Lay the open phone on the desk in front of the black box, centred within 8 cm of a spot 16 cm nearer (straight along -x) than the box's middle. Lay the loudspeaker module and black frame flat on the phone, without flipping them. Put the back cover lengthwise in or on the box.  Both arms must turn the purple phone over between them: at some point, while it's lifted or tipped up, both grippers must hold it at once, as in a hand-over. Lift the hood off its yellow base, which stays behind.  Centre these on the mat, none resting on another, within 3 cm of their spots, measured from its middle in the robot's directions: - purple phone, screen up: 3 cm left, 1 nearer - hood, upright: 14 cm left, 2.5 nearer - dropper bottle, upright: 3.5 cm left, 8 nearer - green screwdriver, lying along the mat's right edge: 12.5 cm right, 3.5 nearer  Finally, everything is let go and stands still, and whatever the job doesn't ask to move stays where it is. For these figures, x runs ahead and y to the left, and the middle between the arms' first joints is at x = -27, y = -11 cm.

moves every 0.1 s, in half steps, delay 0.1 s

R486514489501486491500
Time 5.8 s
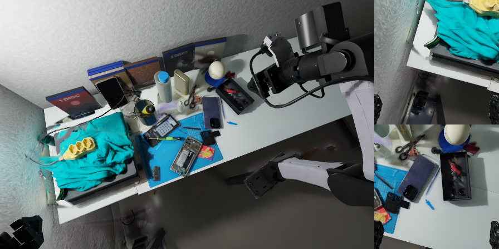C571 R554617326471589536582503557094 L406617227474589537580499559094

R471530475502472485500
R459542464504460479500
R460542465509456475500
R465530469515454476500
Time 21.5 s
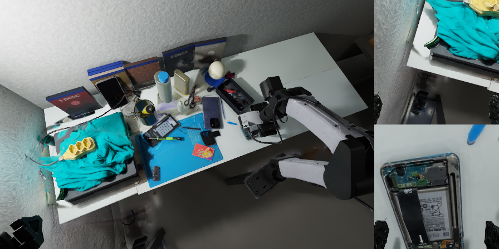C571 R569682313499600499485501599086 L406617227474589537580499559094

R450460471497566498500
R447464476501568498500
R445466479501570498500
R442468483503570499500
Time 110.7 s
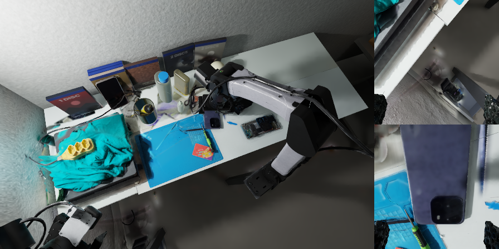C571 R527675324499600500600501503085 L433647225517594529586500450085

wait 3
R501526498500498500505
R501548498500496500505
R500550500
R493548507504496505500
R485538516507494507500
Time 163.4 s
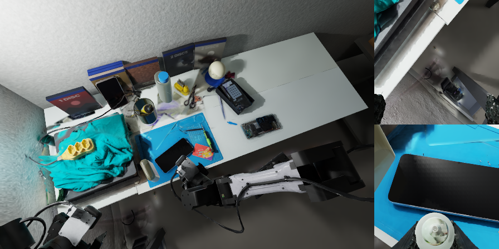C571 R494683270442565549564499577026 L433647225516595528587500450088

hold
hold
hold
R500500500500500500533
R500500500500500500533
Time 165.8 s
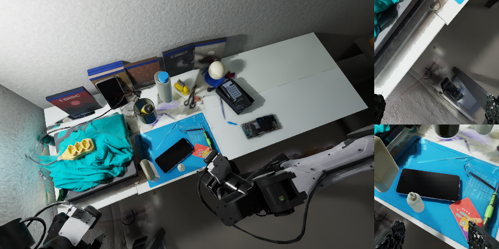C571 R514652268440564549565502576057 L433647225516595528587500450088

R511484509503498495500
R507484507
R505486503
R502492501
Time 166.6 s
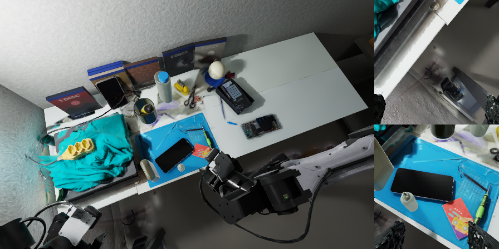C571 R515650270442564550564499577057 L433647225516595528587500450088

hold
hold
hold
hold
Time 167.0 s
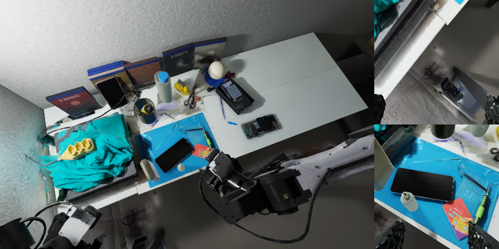C571 R515650270442564550564499577057 L433647225516595528587500450088

hold
hold
hold
hold
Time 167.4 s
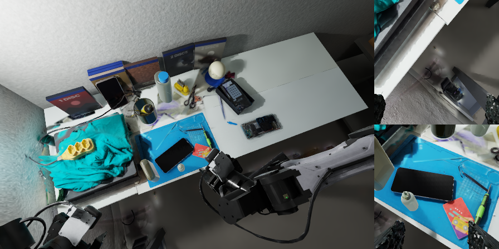C571 R515650270442565549564499577057 L433647225516595528587500450088

hold
hold
hold
hold
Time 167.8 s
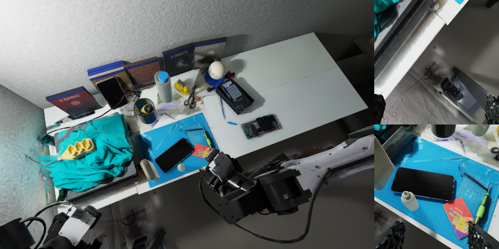C571 R515650270442565549564499577057 L433647225516595528587500450088

done
